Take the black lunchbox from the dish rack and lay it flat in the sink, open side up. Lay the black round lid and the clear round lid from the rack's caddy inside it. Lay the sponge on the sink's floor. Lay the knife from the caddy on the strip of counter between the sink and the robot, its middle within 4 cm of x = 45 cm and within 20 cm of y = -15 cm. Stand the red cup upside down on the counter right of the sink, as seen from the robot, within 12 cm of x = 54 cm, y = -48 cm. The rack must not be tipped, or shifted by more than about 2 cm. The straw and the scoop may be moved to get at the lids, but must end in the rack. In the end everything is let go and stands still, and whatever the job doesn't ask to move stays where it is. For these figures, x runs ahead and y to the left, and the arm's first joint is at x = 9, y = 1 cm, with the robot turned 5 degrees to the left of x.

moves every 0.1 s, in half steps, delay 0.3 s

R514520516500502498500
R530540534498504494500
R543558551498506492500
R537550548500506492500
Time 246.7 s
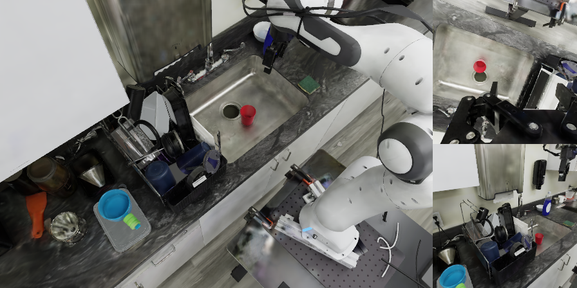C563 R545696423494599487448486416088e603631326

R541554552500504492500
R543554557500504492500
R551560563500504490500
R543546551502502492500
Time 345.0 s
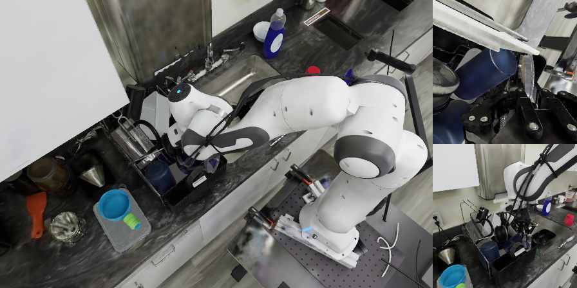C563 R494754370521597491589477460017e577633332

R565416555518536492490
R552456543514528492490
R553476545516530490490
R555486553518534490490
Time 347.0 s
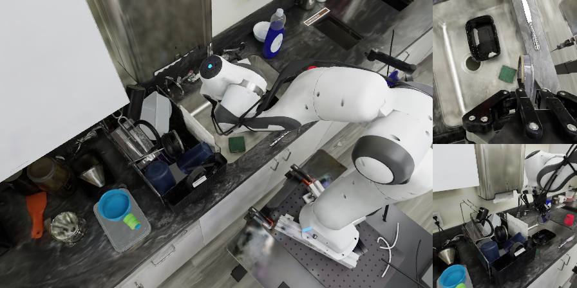C563 R524743413531592523538510408017e587631328

R535576570522526500490
R535576568522526502490
R533576570522526502490
R533576570522526502490
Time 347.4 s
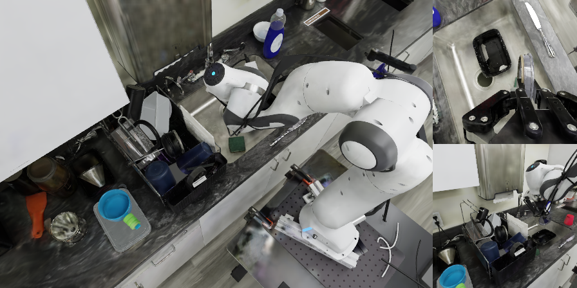C563 R529752423536588530526522406017e583632335

R531574572522526502490
R529574576522526502490
R527576578520526502490
R527576580520526500490
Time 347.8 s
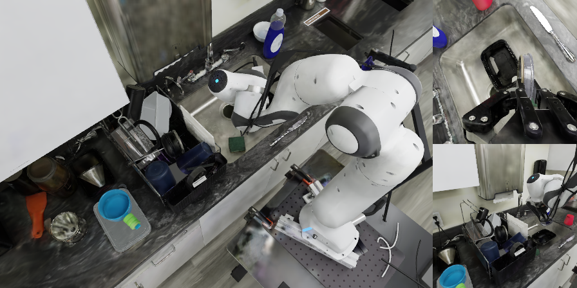C563 R536761433540584537513534407017e579635343

R527578580520526500490
R527580580522526500490
R527580580522526502490
R527582580522526502490
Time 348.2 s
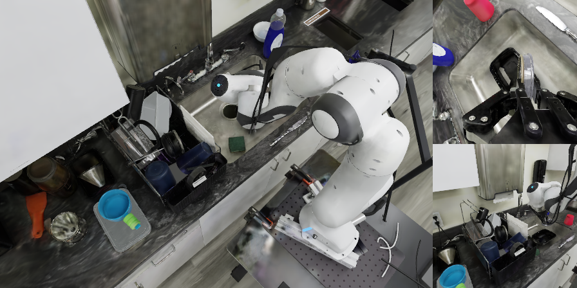C563 R541769443545579541501545411017e575639352

R527582578522526502490
R527582578522524500490
R525586574524526500490
R523590572526526500490
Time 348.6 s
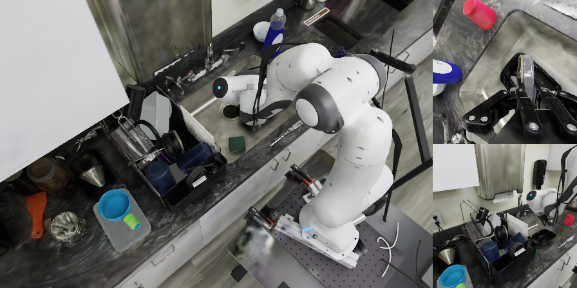C563 R547778453551574544489556418017e569645362

R521586566524524500490
R519592560526524502490
R519596556528526502490
R517588548524522502490
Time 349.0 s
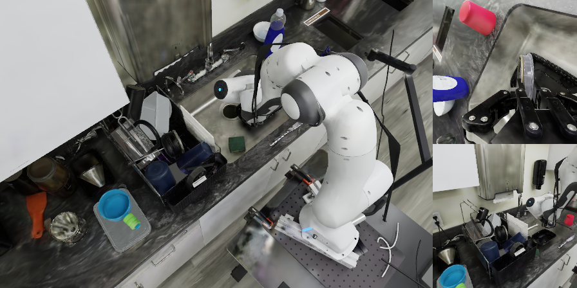C563 R552788463556569545477566428017e564654371

R514596542526522504490
R514600538528524504490
R510588532524520504490
R510590528524518502490
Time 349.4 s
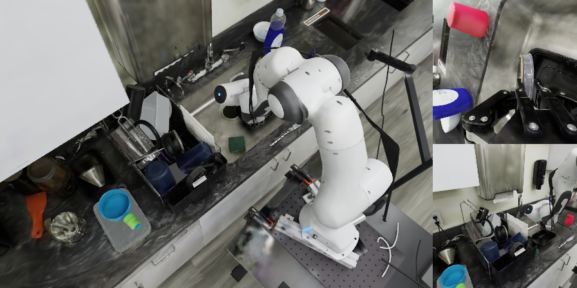C563 R555799470560565547467573441017e558664378

R510586524522516502490
R508572520518512502490
R508568516514510500490
R508560514510508500490
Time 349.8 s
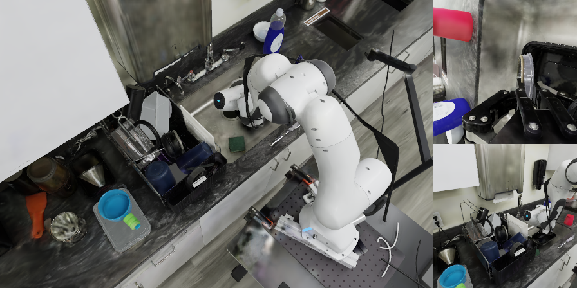C563 R556809474562562548459578453017e554673382

R508556510508506498490
R508550508506504498490
R508540506
R506536504
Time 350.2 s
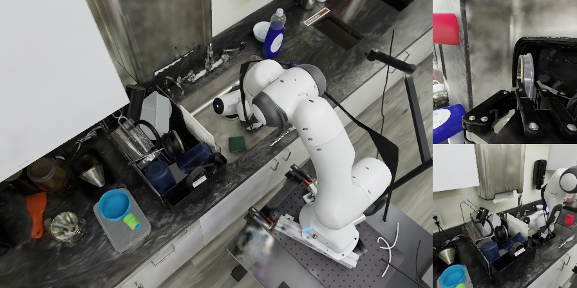C563 R557817476564559549454580462017e551681385

R506534502
R508534500
R508536498
R508538498
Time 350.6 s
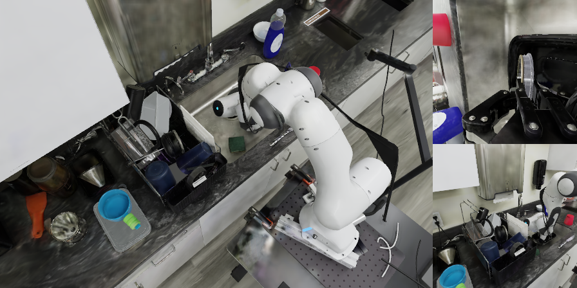C563 R557822477564558550453581465017e549686386

R508534498
R508528498
R508524498
R508520498
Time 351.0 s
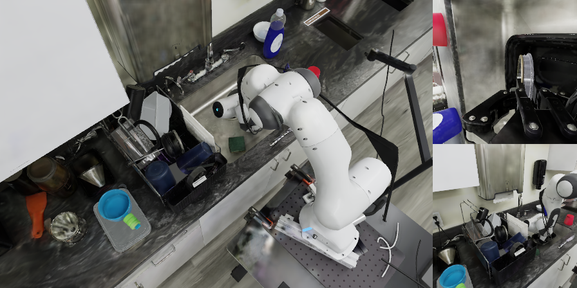C563 R557824477564558550453581465017e549688386

R508518498
R508518498
R506518498
R506512498
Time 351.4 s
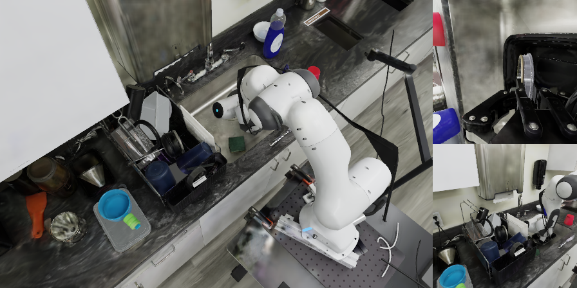C563 R557825477564558550453581465017e549689387

R504506500
hold
R502496502
R500496500
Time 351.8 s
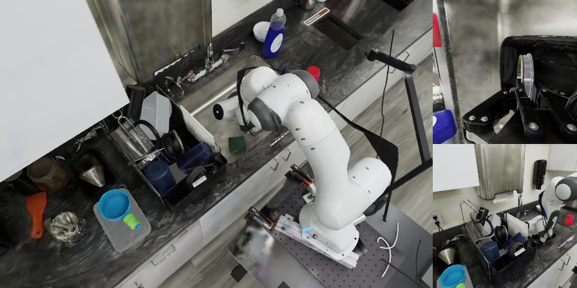C563 R558828477565558550454582465017e548691387

hold
hold
hold
hold
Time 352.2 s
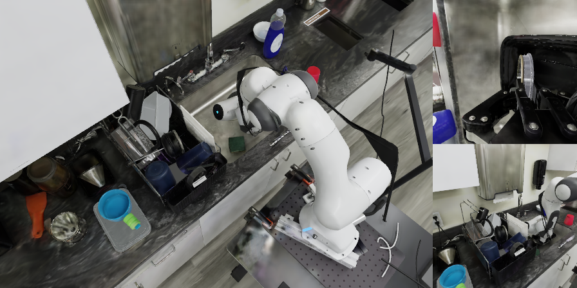C563 R558828477565557550455582465017e548691387

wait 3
R500498496500502500516
R500498498500502500516
R500500498500502500516
R500500498500502500509
hold
hold
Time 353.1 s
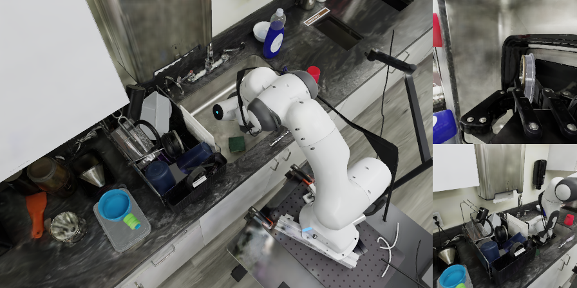C563 R558827477565557550455582465027e548691387

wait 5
R488498488
R474496478
R462472472
R458446468
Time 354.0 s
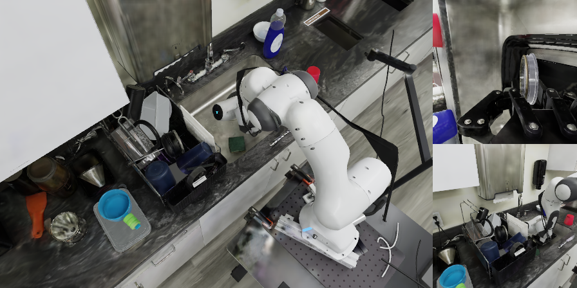C563 R558827477565557550455582466032e548691387

R459406456496498502500
R463376438490498506500
R471360412480496510540
R477354392474496514540
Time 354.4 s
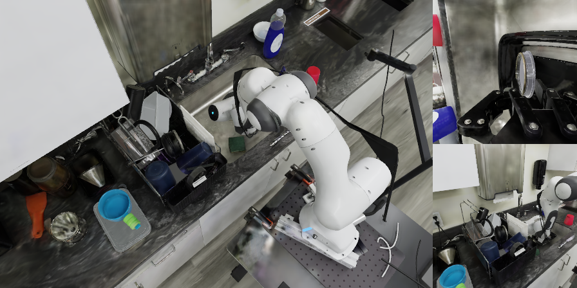C563 R552825474565557550453582466032e548688385

R493392408478496510540
R495400400474496512540
R495404394472496516536
R489396384468494520527
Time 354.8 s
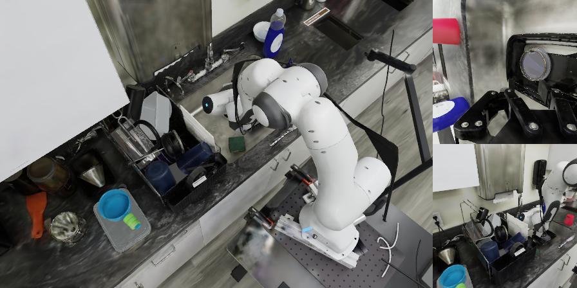C563 R545808467562563546449577462047e550673379

R483382380466494522519
R481374378466492524510
R481374378468492524500
R481376376470492524500
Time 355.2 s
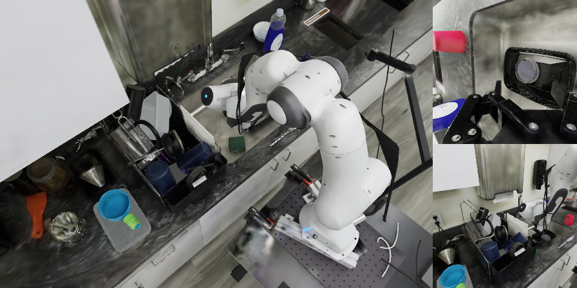C563 R542796456559571539446570454078e556659372

R483380376472494524500
R479386374472494522500
R477390372474494522500
R469398372478492522500
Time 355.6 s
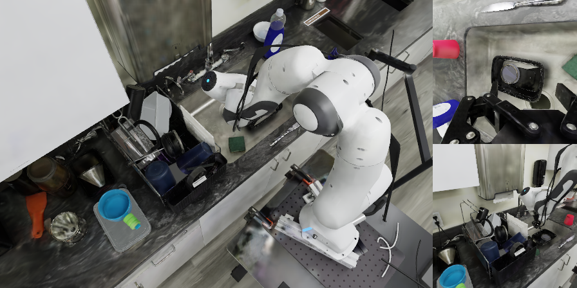C563 R535776439548584526438553442088e569643358

R465406372480492524500
R467422382484494522500
R469438394488494520500
R471448406490494518500
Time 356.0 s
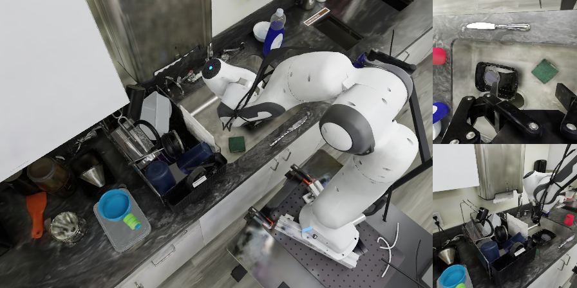C563 R530762423539591516434539436088e577635344

R481466432494496512500
R479472434494496512500
R473474430496496514500
R465474420494496516500
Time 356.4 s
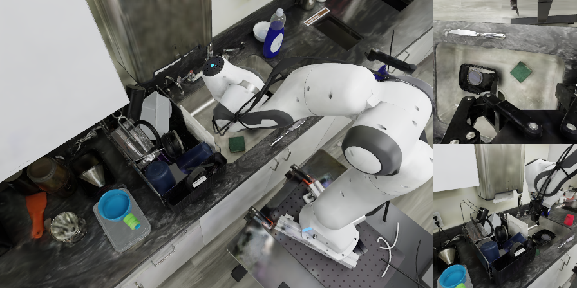C563 R522751406528595509432527432088e585632332

R473476436496496514500
R471478436498496514500
R469480432500498516500
R459482424500498518500
